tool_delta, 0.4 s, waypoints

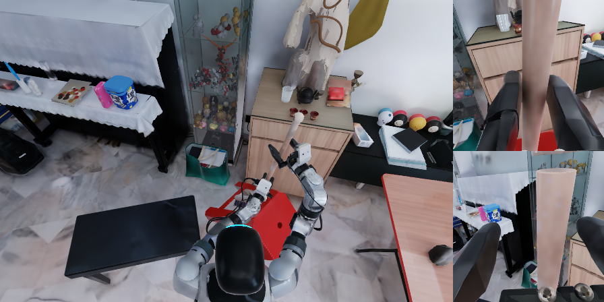R 188 600 525, -47 -8 88, 88 1 47, 69. L 185 849 549, 49 4 87, 87 9 -49, 18. Camera 1797, 0 77 64, 100 0 0

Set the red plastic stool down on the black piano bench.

R502500489500500500501 L507497500501500500483
